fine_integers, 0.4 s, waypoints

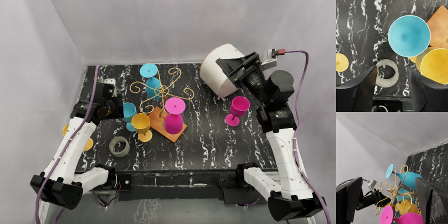R 296 -177 455, 88 48 8, 32 -46 -83, 87. L 252 258 227, 61 3 -79, 4 -100 0, 47. Camera -185 8 959, 51 2 -86, -1 -100 -3
29623,-17671,45522,-15987,3932,-13141,8736,25205,25825,22668,-29565,-624,-10148,4684

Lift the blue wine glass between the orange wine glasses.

29636,-17669,45506,-16001,3940,-13130,8770,28418,26229,20140,-29539,-1503,-9320,4574
